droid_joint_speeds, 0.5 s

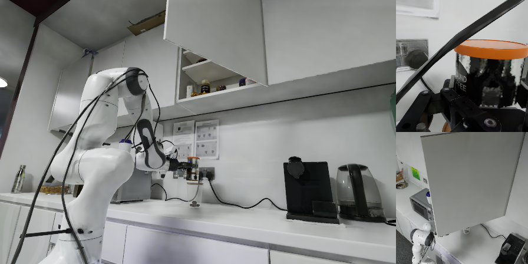R joints 17 -4 0 -135 -116 119 -45, 637 18 226, 82 -57 -3, -57 -82 4, 73. Camera -357 -575 130, 83 48 26, 49 -87 3

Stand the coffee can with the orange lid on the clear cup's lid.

[0.00, 0.00, 0.00, 0.00, 0.00, -0.01, 0.01, 0.63]
